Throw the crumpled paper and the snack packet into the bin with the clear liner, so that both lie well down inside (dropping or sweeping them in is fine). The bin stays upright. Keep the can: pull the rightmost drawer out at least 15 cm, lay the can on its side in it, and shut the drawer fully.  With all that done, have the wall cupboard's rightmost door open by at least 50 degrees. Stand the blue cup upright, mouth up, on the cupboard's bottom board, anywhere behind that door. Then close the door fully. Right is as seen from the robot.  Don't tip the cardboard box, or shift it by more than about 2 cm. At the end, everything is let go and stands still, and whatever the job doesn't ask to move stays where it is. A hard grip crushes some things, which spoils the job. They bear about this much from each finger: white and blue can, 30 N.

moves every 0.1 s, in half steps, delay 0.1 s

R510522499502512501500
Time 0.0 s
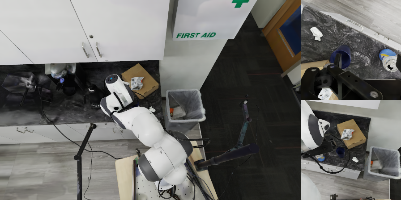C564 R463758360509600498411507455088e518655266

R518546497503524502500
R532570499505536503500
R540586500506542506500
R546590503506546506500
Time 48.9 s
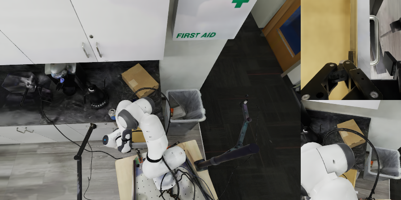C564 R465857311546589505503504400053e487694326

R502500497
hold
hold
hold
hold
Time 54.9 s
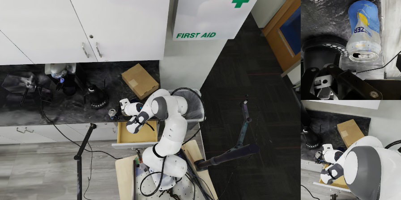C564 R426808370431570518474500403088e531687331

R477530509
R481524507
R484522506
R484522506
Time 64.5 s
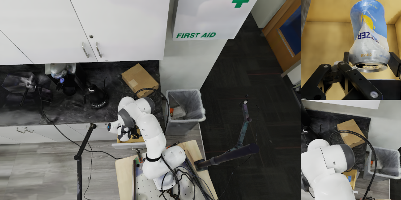C564 R485862342569572507508502400066e485704331

R501538487
R503534485
R501530484
R503526485
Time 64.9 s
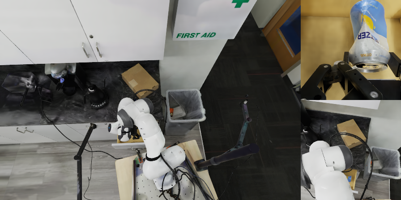C564 R485867342570571507508502400066e483709332

R501522484
R501520484
R501520484
R502522482
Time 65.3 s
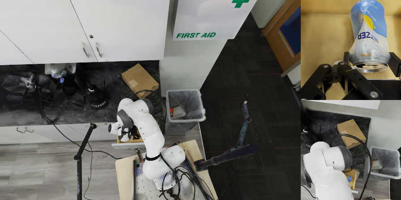C564 R485870342570571507508502400066e482712333

R502520482
R502516482
R500510481
R500506481
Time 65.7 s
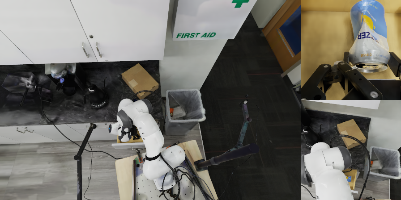C564 R485872342570571507508502400066e482714333

R500504481
R501502484
R500502486
R500500488
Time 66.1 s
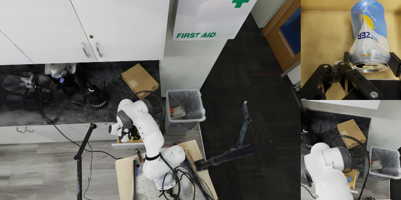C564 R485873341571570507508502400066e481715333

R501498491
R500498493
R500496493
R500496493
R502496494
R500496496
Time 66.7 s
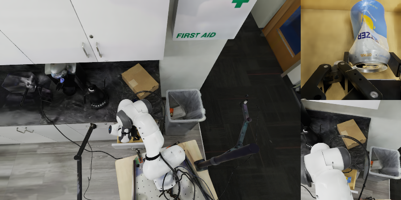C564 R485873340571571507508502400066e481715333

R499496497
R498496499
R500496500
R501496503
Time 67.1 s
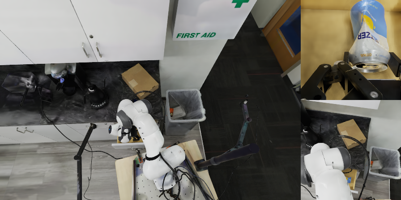C564 R485873340571571506507501400066e481715333

R501496503
R501496503
R501496503
hold
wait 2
